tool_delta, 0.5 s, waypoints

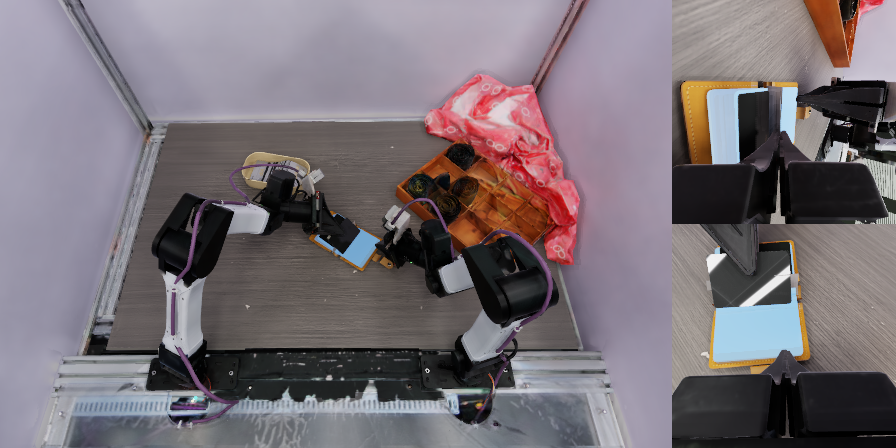R 95 945 467, -73 39 56, 61 0 79, 0. L -7 927 504, 90 41 13, 43 -86 -26, 1. Camera 966, -1 87 49, 100 2 0

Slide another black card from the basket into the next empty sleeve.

R493498500500498501500 L502495501500501502499
